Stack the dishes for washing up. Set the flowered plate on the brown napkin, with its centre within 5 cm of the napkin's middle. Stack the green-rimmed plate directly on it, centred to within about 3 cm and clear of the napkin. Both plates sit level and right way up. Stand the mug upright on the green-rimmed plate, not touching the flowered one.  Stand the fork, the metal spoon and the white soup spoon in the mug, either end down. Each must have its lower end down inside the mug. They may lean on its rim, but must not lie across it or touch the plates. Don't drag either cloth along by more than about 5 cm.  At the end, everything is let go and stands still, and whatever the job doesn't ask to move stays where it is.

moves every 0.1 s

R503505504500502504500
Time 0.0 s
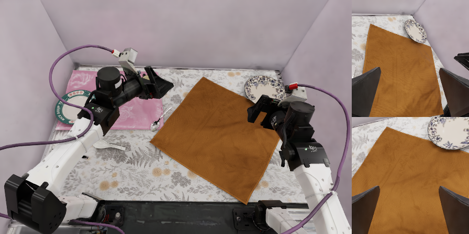C558 R581655352498540592597523492092 L494636365569513572564442450092

R507510507500505508500
R515520516500510516488
R521526524502515523488
R525528531504518529482
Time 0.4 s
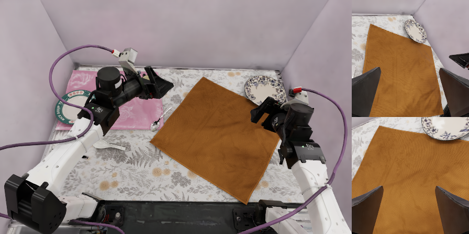C558 R586665355502545589592534480080 L494636365569513572564442450092

R524526534506519532490
R524520536508520533484
R523516538510520533490
R524516538510520533485
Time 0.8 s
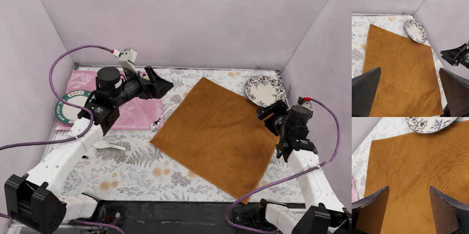C558 R595678363508548587571559462062 L494636365569513572564442450092

R525517538510521533490
R526517537510521533484
R527517537510522533490
R528517537510522533485
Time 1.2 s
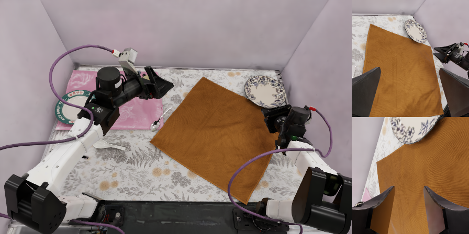C558 R602690371512550586540577449044 L494636365569513572564442450092

R528517536510522532490
R527514534510521530487
R526508533510519527492
R522497531511516521492
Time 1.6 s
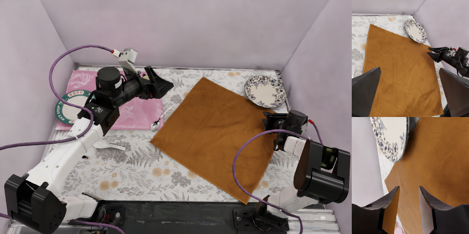C558 R609704377514556582505582443029 L494636365569513572564442450092

R520489530512513516500
R516481526512509510500
R514480522510507506500
R511480517509504503500
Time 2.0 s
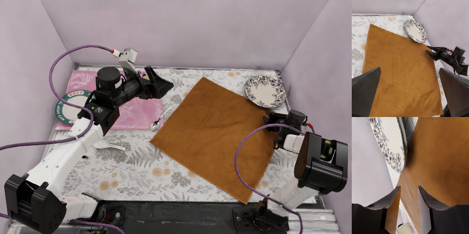C558 R611705381515554583490584447027 L494636365569513572564442450092

R509481515508503501500
R509483513507502500500
R508484512506502499500
R508485511506501499500
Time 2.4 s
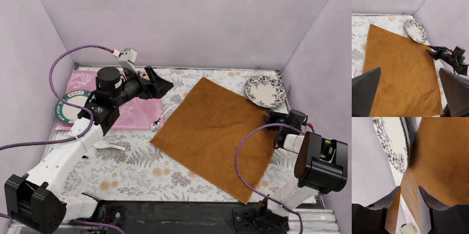C558 R611704382515553584488585448027 L494636365569513572564442450092

R508485511506501499500
R508486510505501499500
R505490507503501499500
R502495503
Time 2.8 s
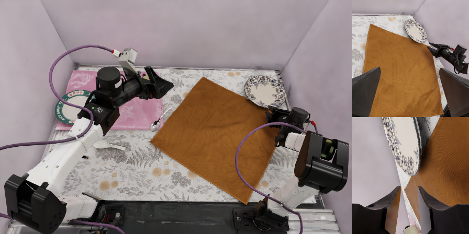C558 R614701384517549586489587453027 L494636365569513572564442450092

hold
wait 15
R501509505
R503517511
R506525518
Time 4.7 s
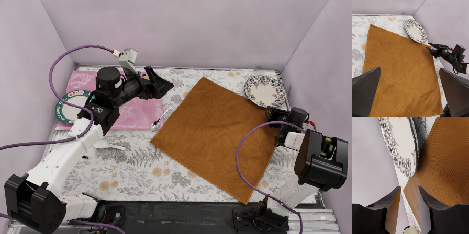C558 R614705385516551584488586450027 L494636365569513572564442450092

R508526524
R508516526504500499500
R507506527506500498500
R506500526506500498500
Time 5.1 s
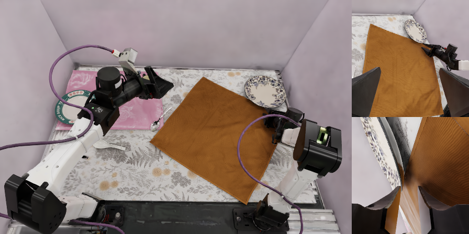C558 R616713391516553583487585448027 L494636365569513572564442450092

R505499525506500498500
R505500522505500498500
R504501520504500499500
R502501514503500499500
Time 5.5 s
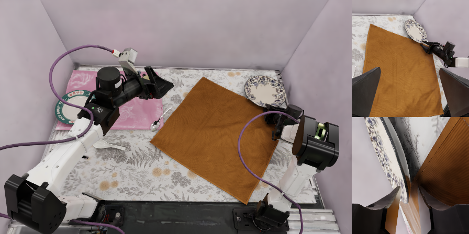C558 R618714397516550585488586451027 L494636365569513572564442450092

R500501509
R499501505
R498501504
R498501504
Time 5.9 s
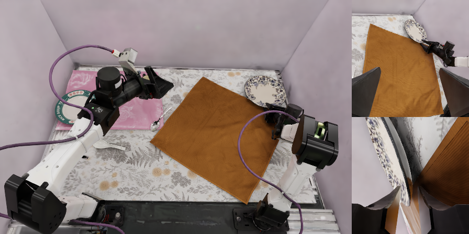C558 R618714398516549585488587452027 L494636365569514572564442450092

R499501504
R499501502
hold
hold
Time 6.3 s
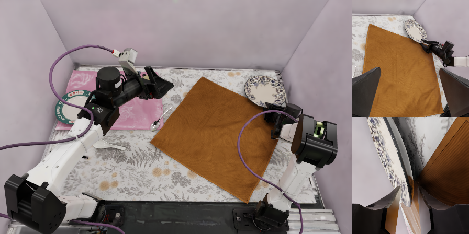C558 R618714399516548586488587453027 L494636365569514572564442450092

hold
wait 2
R501503499500500500484
R501504499500500500484
R501504499500500500478
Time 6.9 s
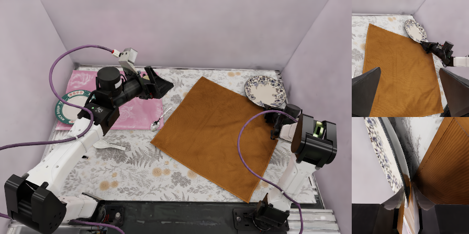C558 R618715398516549586488587452008 L494636365569514572564442450092

R501500500500500500488
R501500499500500500495
hold
hold
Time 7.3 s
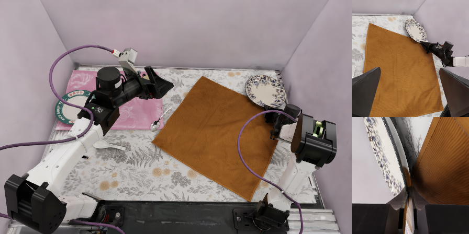C558 R618715399516549586488587453004 L494636365569514572564442450092

hold
R501489499
R500479499
R499462499
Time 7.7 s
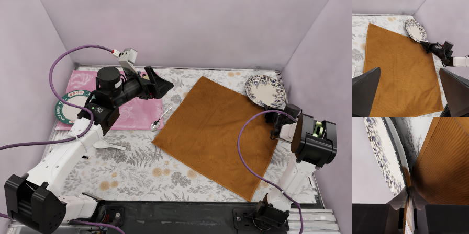C558 R618715398516550585488587452004 L494636365569514572564442450092

R499446499
R499437502
R501430506505500499497
R502430511509499497497
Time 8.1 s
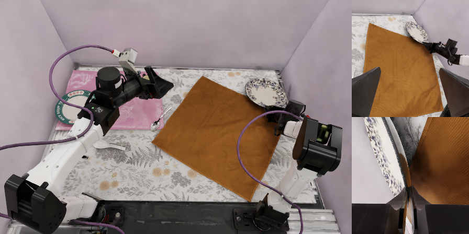C558 R617711394515560579485580442004 L494636365569514572564442450092

R503429514513499496497
R504433517515499496497
R504435519517499495497
R504436520518499495497
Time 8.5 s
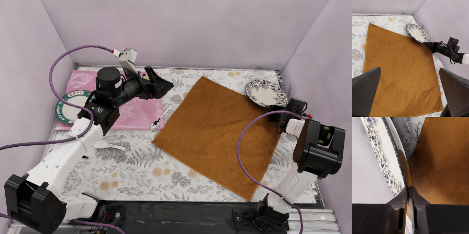C558 R616710393515563576484577439004 L494636365569514572564442450092

R504436520518499495497
R505436520519499495497
R505436520519499495497
R505439520519499495497
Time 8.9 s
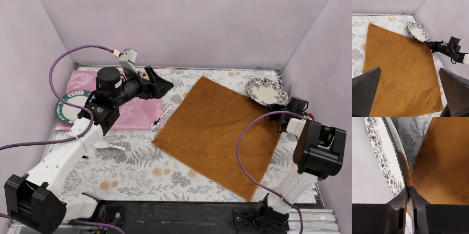C558 R617706394516561578484579441004 L494636365569514572564442450092

R504446519517499495497
R496462508514496496497 L494504500500499504500
R488481495509492498497 L488509500499499508500
R474499477504487500497 L474521500499497519492
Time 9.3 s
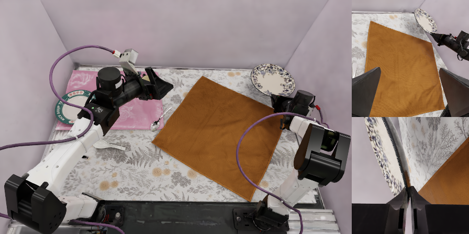C558 R617691397516549586489587452004 L493639365568517571566443451092

R462513461501482500497 L462529500499496528492
R451522448498477501497 L449533500499495535487
R446522443498473500497 L443531499500495539492
R443517443499471500497 L441530499501495542488
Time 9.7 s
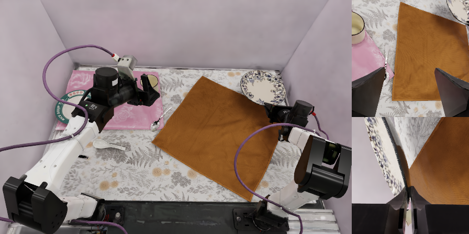C558 R605693384500550587497587451004 L480652366555540573583464457077

R442513442500470500497 L441532498500495543493
R441516441500469500497 L440533498500495544488
R440522439498468501497 L437533499500495544492
R440535438496468502497 L435534501499495544488
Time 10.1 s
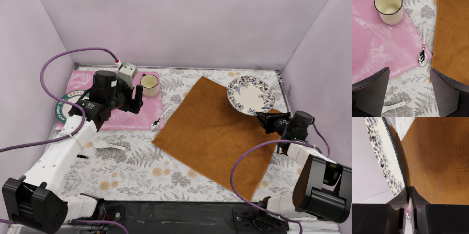C558 R592690370481545588512589457004 L465662365533558575592499460064

R439544437494468503497 L434538501498494544493
R443551440492470503497 L434544500496494545488
R449550444493472503497 L434546499495493545493
R458543453495476503497 L434543501496493545488
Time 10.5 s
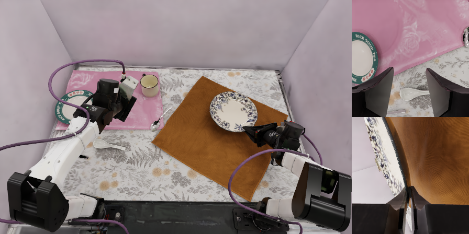C558 R578699357462548579522588458004 L448677364504569572586535463051

R464538458496479504497 L434536504499493545493
R471533465496482504497 L434531507501493545488
R474532468494485505497 L434527509502493544493
R479530471492488506497 L436524510503493543488
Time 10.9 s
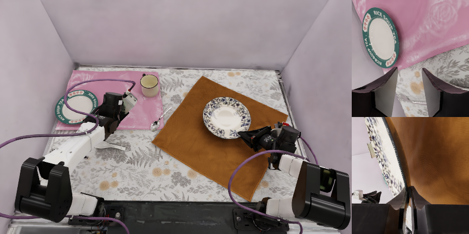C558 R574701353455546577529589464004 L430692363472568568566565463038

R481529473491490506497 L437521510503493543493
R483527474491491507497 L444514510504494539491
R484527474490492507497 L450508511505494535495
R484527474490492507497 L463497511507495527495
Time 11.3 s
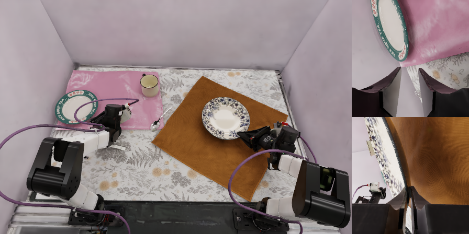C558 R573702353454545576530589466004 L415704363448556565540583461028

R484527473489493507497 L472491510508496520500
R485525475489493507497 L481486509508497514500
R489516482492495505497 L485487506507497510500
R492506491496496504497 L488490503505497507500
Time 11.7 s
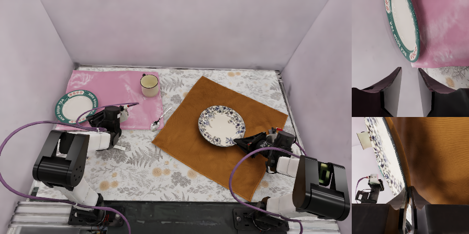C558 R570708348448548571528588461004 L411703366442545567530589466027

R496501495498498502497 L491494501503497505500
R497501496 L493496499502497503500
R499502497 L493497499501497502500
R500502498 L494498498501497502500
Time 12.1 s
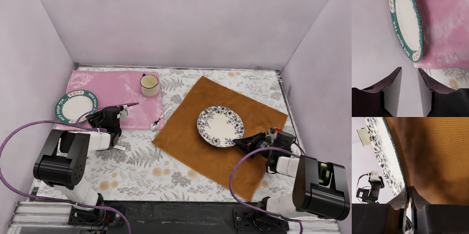C558 R569708347446548570527588461004 L410702366441543568528590467027

R500502498 L494498498501497502500
L495498498
L496499499
L498500499
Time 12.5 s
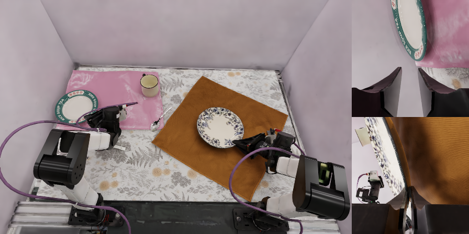C558 R569709346446549569527587459004 L409701366438542567527591469027

hold
R501499502
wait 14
R505503504
R508506507
R510510508
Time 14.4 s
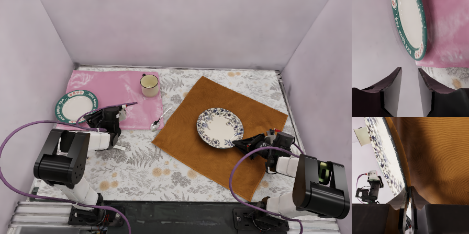C558 R569710346446550568527587458004 L408701366438541567527591469027

R511512510
R511509511503500500497
R509506512505500500497
R506507509505500500497
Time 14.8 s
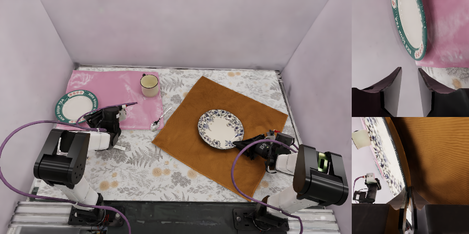C558 R571714347446550568528587458004 L408701366438541567527591469027

R504509506503500501497
R503508503
R503506501
R503505499
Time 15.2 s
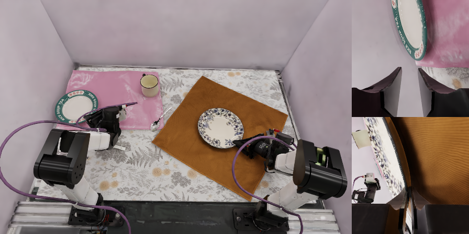C558 R571715349446548569528588462004 L408701366438541567527591469027

R503505498
R503504498498501501514
R503502498498501501509
R503503498498501501515
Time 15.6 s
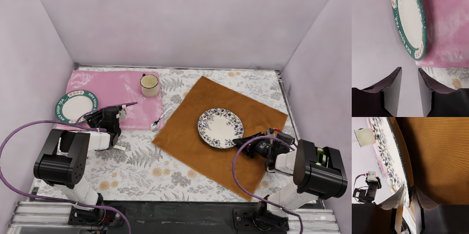C558 R571713349445545570528589464014 L408701366438541567527591469027

R503506498496502500506
R503508497495502500505
R503509497494503499500
R504510497494503499500
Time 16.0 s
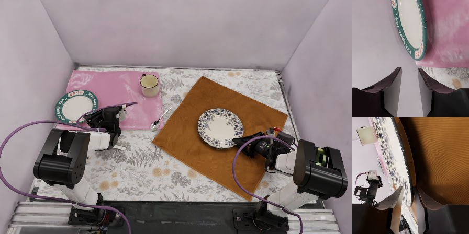C558 R571713349444544570527590465019 L408701366438541567527591469027

R504510498494503499500
R509505491494503499500 L497508503
R514500485494503499500 L494516506
R517494478495502499500 L491523511
R515488474 L487522513
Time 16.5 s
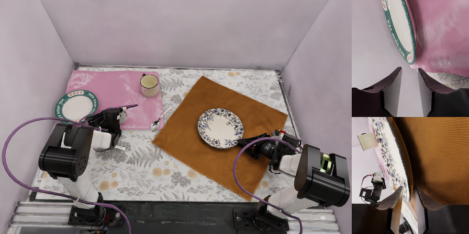C558 R577711347448546572526589462019 L407709366438544565527590465027

R511483469497497500500 L486514516504500499500
R509481466496496501500 L488505519506500499500
R509477469496496498500 L488498521507501500500
R509476472496496495500 L489495524507501500500
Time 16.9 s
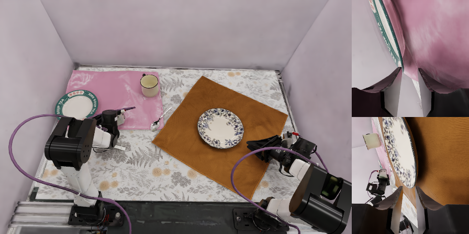C558 R583702342451547574529588463019 L404714368438544564527590464027

R510477476496496485506 L489496524506501499500
R511480477495497477506 L489497522505500499500
R515482479495498470509 L493497517504501499500
R520484480494501466506 L496497513503501499500
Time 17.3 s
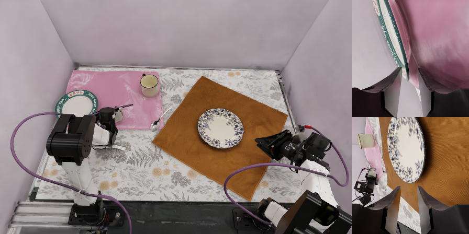C558 R589690339462553576549581468028 L401714372437542565526591467026

R524487481493502464509 L498497510
R526489482493503463505 L498497509
R527488483493503462508 L498497509
R528487483494503461505 L498497509
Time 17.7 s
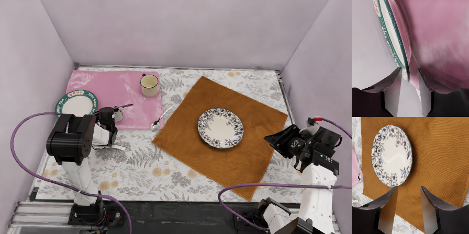C558 R596682337485562577574559467037 L401714373437542566526591467026

R531484484495503460508 L499497508
R533483485495504459505 L500498506
R533483487496504461508 L500498503
R533483488496505463505 L499498501
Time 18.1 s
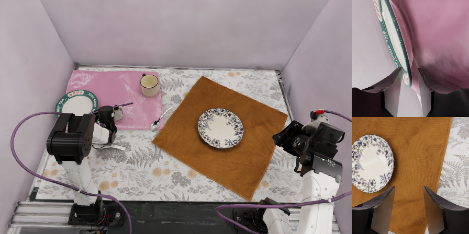C558 R603674334508562578589530467046 L401714375439542567527591468026

R530487489496505469505
R526489491496505473500 L499498499
R520493493497504480500 L499498499
R515495494497503486500 L499498499
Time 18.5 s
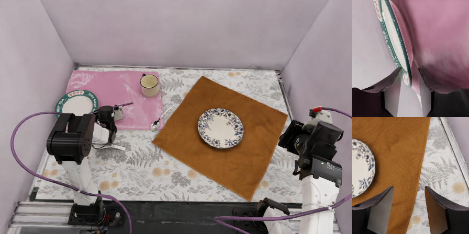C558 R608670333524560577593509464049 L401714375439542567527591468026

R512496495498503490500
R509498497498502493500
R507498498498502495500
R505498498499502496500
